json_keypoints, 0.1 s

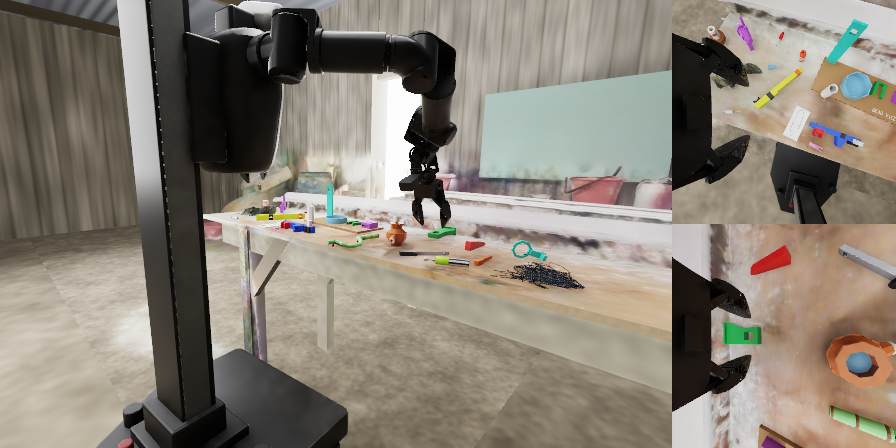R 517 -374 44, 32 -2 -95, 9 100 1, 72. L 333 341 168, 12 -8 -99, -97 -23 -10, 92. Camera -577 -840 258, 76 62 -18, 63 -77 0
{"right": {"points": [478.6, -371.6, 157.1, 513.0, -420.4, 43.3, 521.4, -328.6, 43.8]}, "left": {"points": [319.4, 350.5, 287.2, 278.9, 328.0, 163.1, 387.7, 353.9, 173.8]}}

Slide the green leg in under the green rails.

{"right": {"points": [480.7, -372.6, 150.3, 515.3, -416.7, 36.5, 523.0, -334.6, 36.8]}, "left": {"points": [319.5, 350.6, 287.4, 279.0, 328.2, 163.2, 387.9, 354.0, 173.9]}}
